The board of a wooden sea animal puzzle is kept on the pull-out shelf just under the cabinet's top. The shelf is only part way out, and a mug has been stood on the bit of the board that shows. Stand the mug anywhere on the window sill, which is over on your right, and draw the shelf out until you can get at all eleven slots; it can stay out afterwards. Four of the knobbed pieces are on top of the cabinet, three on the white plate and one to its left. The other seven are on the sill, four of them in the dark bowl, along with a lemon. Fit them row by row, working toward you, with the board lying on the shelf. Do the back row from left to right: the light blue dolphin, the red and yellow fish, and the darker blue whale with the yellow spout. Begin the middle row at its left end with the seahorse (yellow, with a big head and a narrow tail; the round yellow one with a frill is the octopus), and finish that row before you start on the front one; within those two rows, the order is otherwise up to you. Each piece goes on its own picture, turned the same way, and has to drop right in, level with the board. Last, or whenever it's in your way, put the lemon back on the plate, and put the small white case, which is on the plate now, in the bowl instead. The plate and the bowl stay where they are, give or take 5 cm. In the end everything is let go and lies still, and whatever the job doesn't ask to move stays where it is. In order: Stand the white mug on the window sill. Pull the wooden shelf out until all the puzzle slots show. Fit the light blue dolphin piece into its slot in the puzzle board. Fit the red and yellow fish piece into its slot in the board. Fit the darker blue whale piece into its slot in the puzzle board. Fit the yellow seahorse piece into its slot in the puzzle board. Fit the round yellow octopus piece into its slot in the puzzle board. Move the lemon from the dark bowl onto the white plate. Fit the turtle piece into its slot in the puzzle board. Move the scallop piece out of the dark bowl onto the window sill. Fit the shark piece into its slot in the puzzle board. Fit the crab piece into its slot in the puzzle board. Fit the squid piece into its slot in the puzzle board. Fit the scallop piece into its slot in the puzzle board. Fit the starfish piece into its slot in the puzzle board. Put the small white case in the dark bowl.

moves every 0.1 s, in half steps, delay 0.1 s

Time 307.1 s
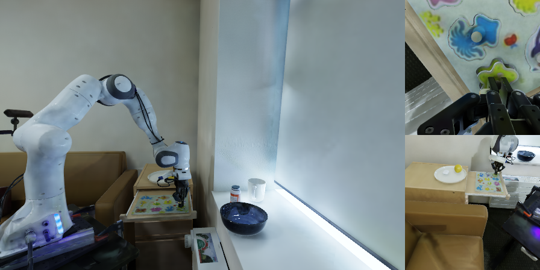C507 R473629507498600502547500588011e405477474

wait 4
R500500500
R498502502500498500490
R498504502
R498504502
R498506502
R498506502
R499508504
R499508504
R499508504
R499510504
R499510504
R499510504
R500510502
R502510502
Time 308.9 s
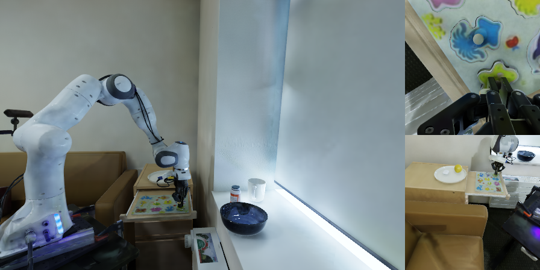C507 R472629507497600501547500588011e405477474

R504510501
R506508501
R508506503
R509504505
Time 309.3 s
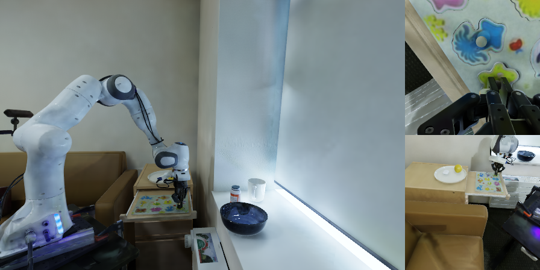C507 R471630507497600501547501588011e405478474

R509504505
R507504505
R504504503
R502504500
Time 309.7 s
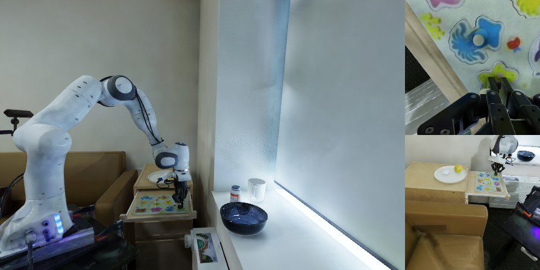C507 R472631507498600501547500588011e405478474

hold
R500504500
hold
R500504500
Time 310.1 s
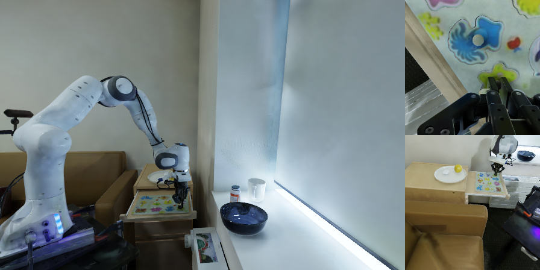C507 R472631507498600502547500588011e406479475

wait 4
R500502500498500500516
R500502500498500500516
R500502500498500500516
R500502498498500500508
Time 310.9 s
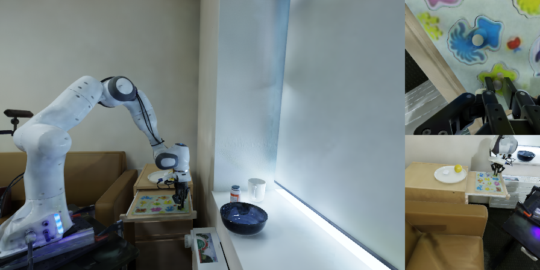C507 R473632508498600502547500588023e406479475

hold
hold
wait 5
R498478498
R499456496
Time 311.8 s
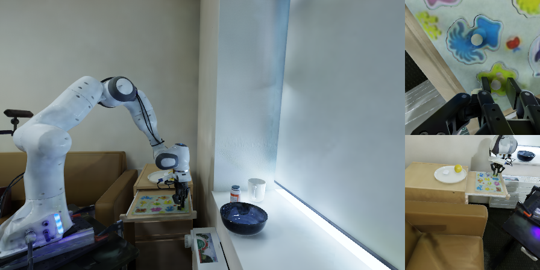C507 R473632508498600501546500589027e406479475

R488428531502484500508
R473402565506470501508
R455388609508452499517
R445386634510438499511
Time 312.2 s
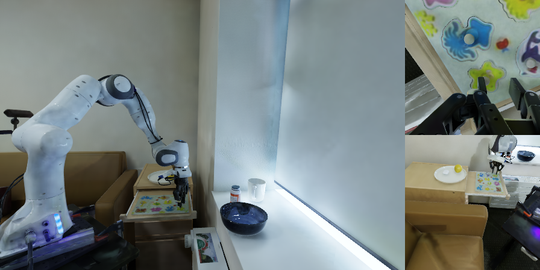C507 R472624515500600501536499593037e402476475

R439394647510428497522
R439406651510422497513
R443414652509416495526
R447418650509410493518
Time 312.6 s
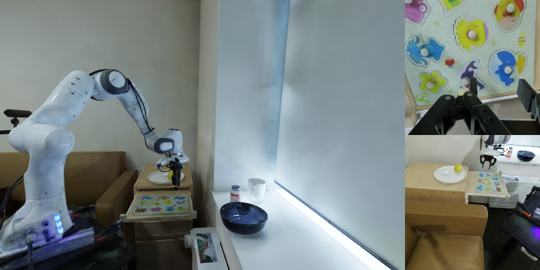C507 R463611539502600506499494600059e395471475

R451420651509408491527
R451420653508406489523
R453422653508404487514
R454426657506404485505
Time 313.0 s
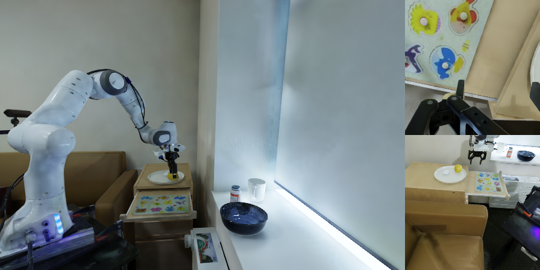C507 R455603559504599512459491591084e393471477

R455438661504406482500
R459446666504406482500
R458464670502410482500
R460478674503414480500
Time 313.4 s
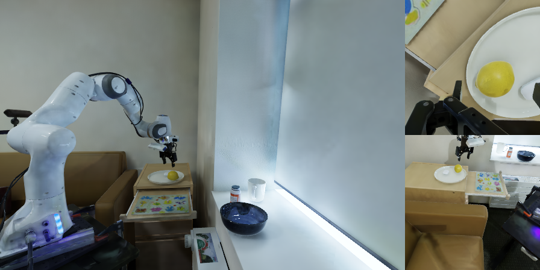C507 R446594583506598517421494561086e391475481

R463518663503422480500
R467554653502428482500
R484582619502440484500
R499596593502450486500
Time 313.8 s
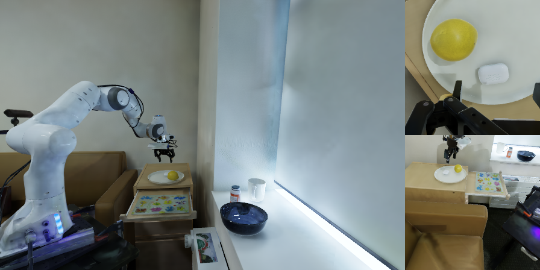C507 R437597604508598521404503527086e390487489

R515580565503466490500
R521558549505478495500
R523522539506488497500
R520494531506492499500
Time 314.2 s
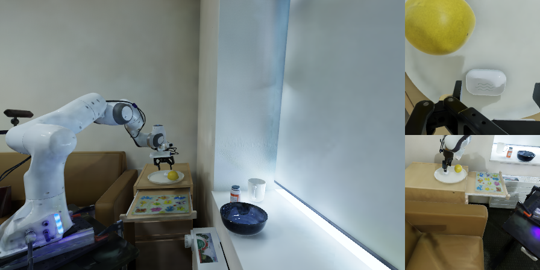C507 R436612611509598520401507511086e391503495

R519478525506494499500
R515474520506496499500
R514476516504496501500
R512478512
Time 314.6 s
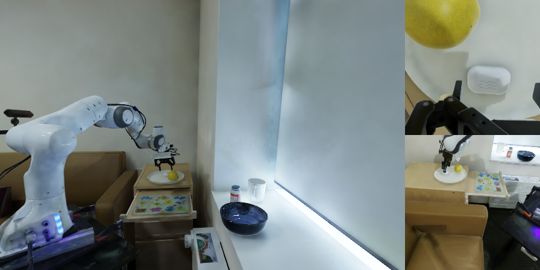C507 R437613613510597522401508509086e392506496

R509484509
R506490503
hold
hold
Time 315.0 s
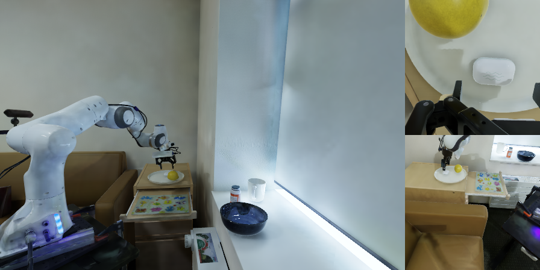C507 R439610614509597523401507508086e393506495

R496502499
R496502499
hold
hold
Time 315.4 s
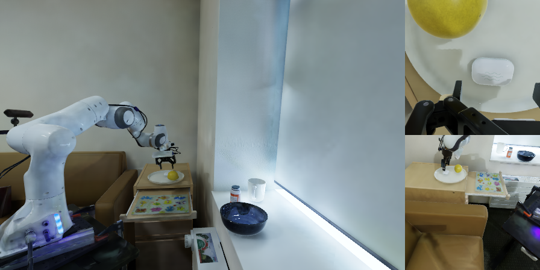C507 R438611614509597523401507508086e393507495

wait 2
R501518504506504499500
R505536507510508497500
R506550513510508497500
R508558513510508497500
R508548513508508497500
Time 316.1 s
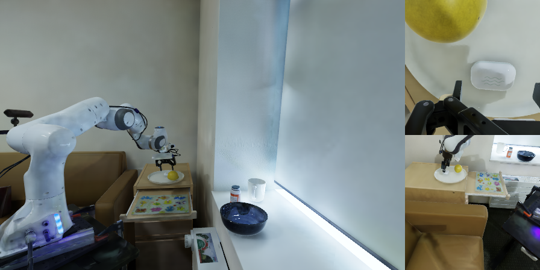C507 R438615615509596525401507509086e393509496

R510532517508508497500
R510518517506506497500
R510508516506506497500
R510504514506506497500
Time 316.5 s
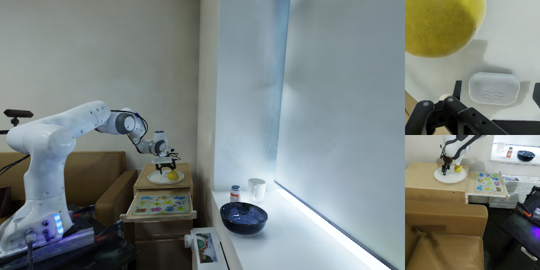C507 R438621616509596526401507509086e393514496

R509502511504506499500
R509502509504506499500
R507502509504506499500
R505502507504506499460
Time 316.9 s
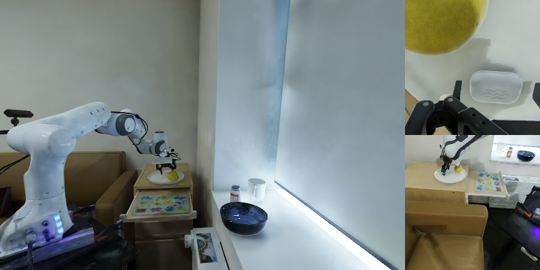C507 R439621616510596527401507510086e393515496

R505502505504506499460
R505500505504506499460
R505500505504504499460
R504500503502502498460
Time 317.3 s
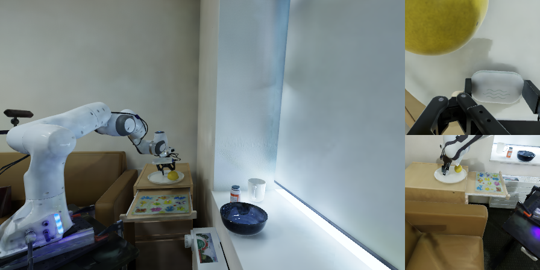C507 R439621617510596528401507511060e393516496

R500502502502502498460
R500500502500500500460
R498500500500500500460
hold
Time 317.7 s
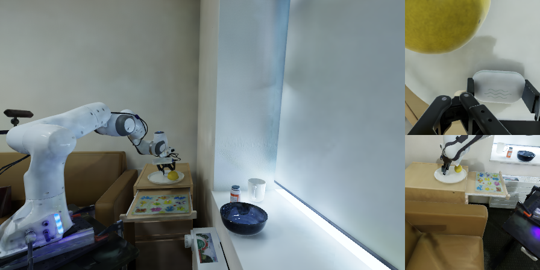C507 R440621617511595528401508512060e393516497

hold
hold
hold
hold
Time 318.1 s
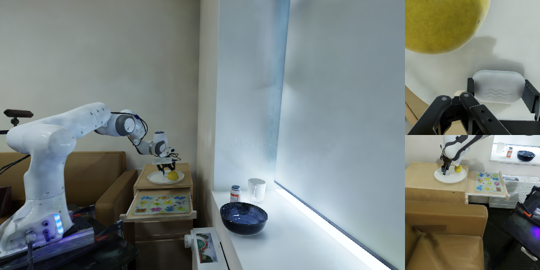C507 R440621617511595528401508512060e393516497

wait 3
R498496500
R498490500
R498466498
R500442498
R506394489
R510356475
R523340437
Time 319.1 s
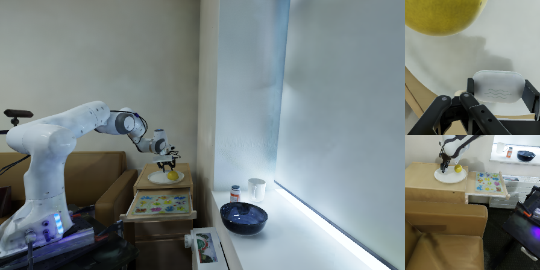C507 R441612620512594531401509513060e393509495

R534340398494500503490
R550368356491498505490
R558394326491498505490
R559426308491496505490
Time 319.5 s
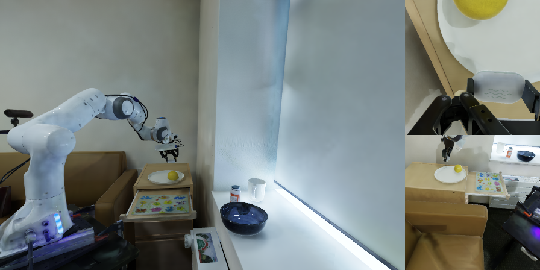C507 R451591609513594530401509514060e395491488

R555446306494494503490
R549462309497494504490
R546470315499494504490
R545474318499494504490
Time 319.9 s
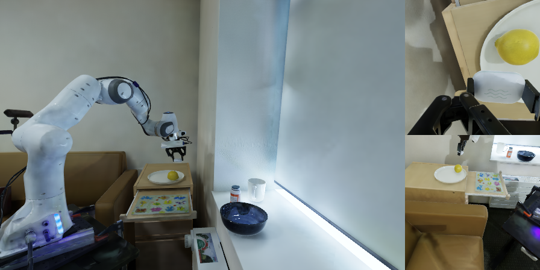C507 R465587583513595528402509515060e400475476

R547474323500494502490
R546472327500494502490
R548472331502492500490
R549470335502492500490
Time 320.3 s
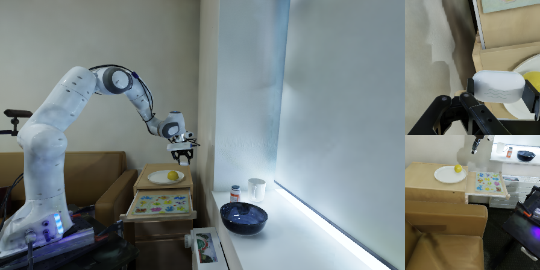C507 R478586558512596527401508515060e403467464

R551470337502492500490
R552470340502494500490
R554472342502494498490
R554472344500494498490
